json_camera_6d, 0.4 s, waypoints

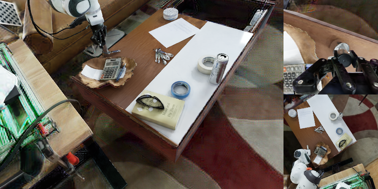R -229 -290 1057, 8 62 78, 37 -75 56, 31. Camera 725, -10 -61 -79
{"arm": {"position": [-0.229, -0.290, 1.057], "rotation": [-0.926, -0.239, 0.291, 0.367, -0.745, 0.557], "gripper": 0.031}}

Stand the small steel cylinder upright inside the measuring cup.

{"arm": {"position": [-0.234, -0.282, 1.064], "rotation": [-0.924, -0.239, 0.298, 0.370, -0.755, 0.541], "gripper": 0.020}}
